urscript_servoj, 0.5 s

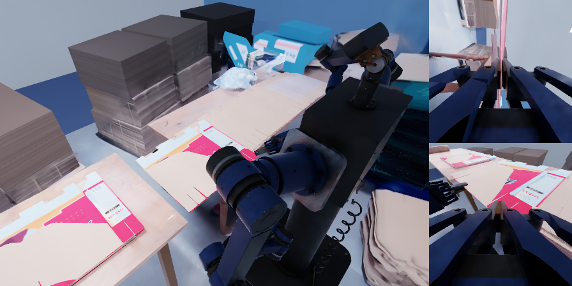R joints -48 54 -131 -26 60 88, 281 -68 97, 61 62 -50, 71 -70 0, 0. L joints 83 95 -65 80 100 138, 299 156 39, 100 -4 0, 0 8 100, 2. Camera -173 690 887, 53 -55 -65, -71 -70 0
servoj([-0.8431, 0.9444, -2.2934, -0.4566, 1.0548, 1.5318]) # right
rq_move(255) # right
servoj([1.4524, 1.6610, -1.1286, 1.3930, 1.7374, 2.4058]) # left
rq_move(249) # left

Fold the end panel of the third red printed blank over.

servoj([-1.1217, 0.5881, -2.5189, -0.7724, 0.9429, 1.6069]) # right
servoj([1.4788, 1.2400, -1.5651, 1.4342, 1.7566, 2.4761]) # left
rq_move(255) # left
